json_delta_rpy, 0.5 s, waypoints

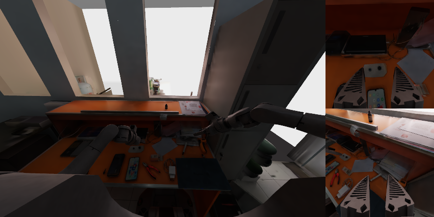R 319 -247 242, 52 37 -77, 57 -82 0, 65. L 335 241 113, 58 0 -82, 1 -100 0, 108. Base. Camera -233 24 735, 89 1 -46, 1 -100 0

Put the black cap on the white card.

{"done": true}
